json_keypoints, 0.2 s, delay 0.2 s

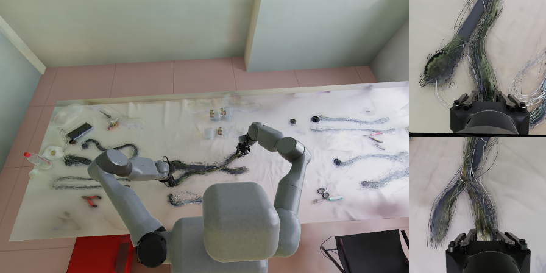R 549 -197 20, -10 26 -96, 95 30 -1, 28. L 387 229 27, 7 -16 -98, -92 -40 -1, 33. Camera -29 26 1393, 48 -1 -88, -6 -100 -2
{"right": {"points": [560.8, -228.7, 135.4, 526.0, -204.2, 20.6, 572.0, -189.7, 19.9]}, "left": {"points": [378.1, 248.5, 144.7, 362.8, 219.0, 26.4, 411.2, 240.0, 26.7]}}

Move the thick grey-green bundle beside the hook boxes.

{"right": {"points": [574.7, -235.1, 205.2, 557.1, -205.1, 89.9, 576.5, -200.3, 90.0]}, "left": {"points": [413.3, 247.0, 211.2, 415.1, 223.3, 93.2, 434.2, 230.4, 93.8]}}
